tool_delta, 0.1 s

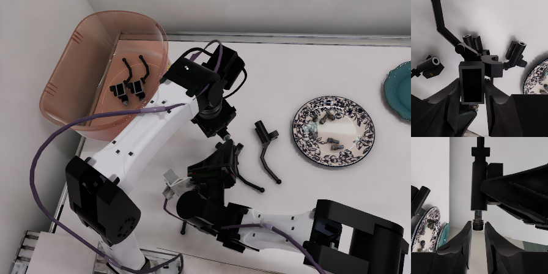R -66 706 296, 1 13 99, -16 -98 13, 15. L -87 693 350, -14 94 32, 82 -7 57, 28. Camera 876, -15 90 42, 99 16 0

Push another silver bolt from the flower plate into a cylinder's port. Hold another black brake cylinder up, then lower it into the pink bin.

R514501513501504501485 L484497495501491503472
